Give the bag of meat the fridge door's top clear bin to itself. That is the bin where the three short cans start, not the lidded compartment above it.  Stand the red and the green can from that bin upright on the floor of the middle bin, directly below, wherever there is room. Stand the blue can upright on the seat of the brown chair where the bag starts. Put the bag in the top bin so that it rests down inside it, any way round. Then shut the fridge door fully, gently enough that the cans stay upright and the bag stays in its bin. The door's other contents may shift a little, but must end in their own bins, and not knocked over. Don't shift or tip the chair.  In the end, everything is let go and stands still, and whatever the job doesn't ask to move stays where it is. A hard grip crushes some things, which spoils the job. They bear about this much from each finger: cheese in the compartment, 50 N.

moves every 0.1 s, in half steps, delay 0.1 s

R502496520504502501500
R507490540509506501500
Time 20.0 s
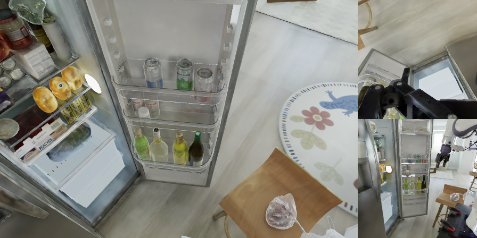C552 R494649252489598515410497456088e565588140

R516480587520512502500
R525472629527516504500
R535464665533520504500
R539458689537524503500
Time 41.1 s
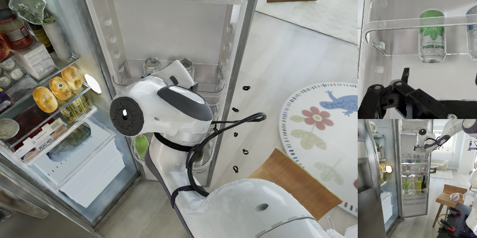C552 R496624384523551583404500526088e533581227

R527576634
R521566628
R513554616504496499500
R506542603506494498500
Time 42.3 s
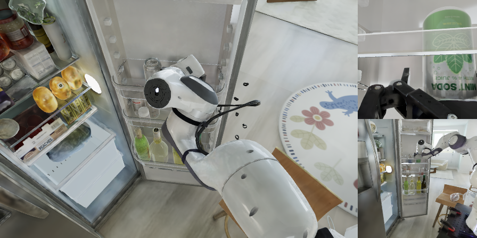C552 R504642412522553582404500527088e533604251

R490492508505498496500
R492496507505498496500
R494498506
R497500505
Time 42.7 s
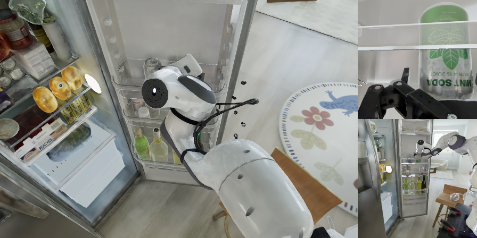C552 R503641413523551583403502526088e533605251

hold
hold
hold
hold
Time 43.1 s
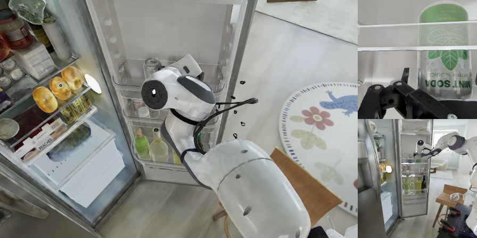C552 R503641413523550584403501525088e532605252

hold
hold
R501500497500500500460
R501500497500500500460
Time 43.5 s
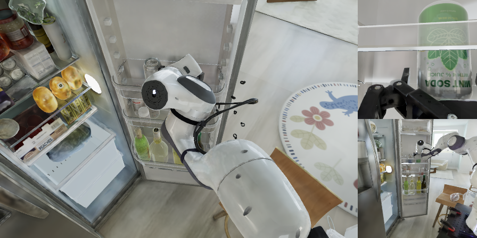C552 R503641413523550584403501526085e532605252

R501500497500500500460
R501500497500500500460
R501500497498500501460
R501502497498500501460
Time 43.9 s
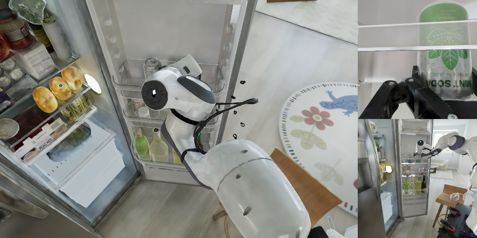C552 R503641413523550584403501526067e532605252

R501502497498500501460
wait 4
R500480494
R501460489
R499410477
R498362469
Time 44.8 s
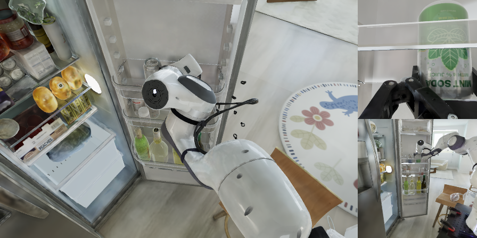C552 R503640413521551584403499525067e533604251

R498328456501500497490
R497316446
R492346425508502493490
R486384406514502491490
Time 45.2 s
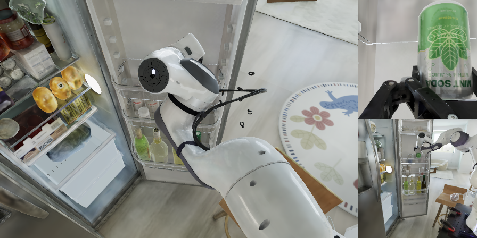C552 R502616409520548585403498524067e533597245

R477434366525504487490
R472464332535504486490e484370329
R472484301544504486490
R480490277548504484490
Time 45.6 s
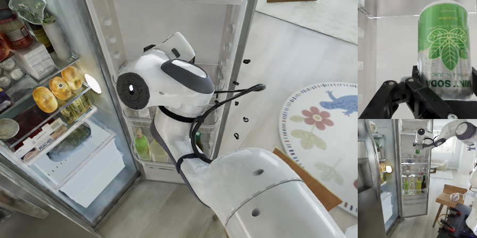C552 R493609394522533592403500523067e532585231

R488502279550504486490
R492514290553506487490
R498550326553508487490
R493578363553506487490
